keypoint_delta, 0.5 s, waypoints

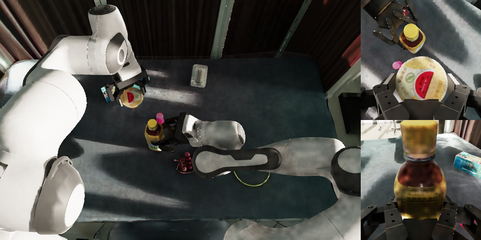R -74 1032 425, -86 47 18, 20 0 98, 54. L -151 873 495, 11 97 -22, -84 -3 -54, 76. Camera 1142, 1 90 43, 100 -1 0

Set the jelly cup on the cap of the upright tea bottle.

R491513502498491513492491486 L519511488504501497511496503
